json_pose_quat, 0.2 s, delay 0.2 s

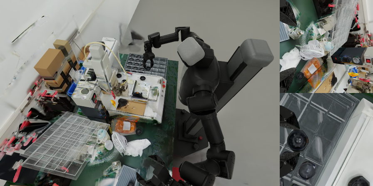R 371 -371 122, -10 19 -98, 88 48 1, 52. L 270 557 366, 71 -40 -58, -49 -87 -1, 92. Camera 259 670 1201, 11 -55 -83, -98 -19 0
{"right": {"position": [0.371, -0.371, 0.122], "rotation": [0.092, -0.508, -0.855, -0.058], "gripper": 0.052}, "left": {"position": [0.270, 0.557, 0.366], "rotation": [0.113, 0.861, -0.228, 0.441], "gripper": 0.092}}

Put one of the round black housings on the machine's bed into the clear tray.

{"right": {"position": [0.369, -0.369, 0.109], "rotation": [0.089, -0.507, -0.855, -0.056], "gripper": 0.064}}
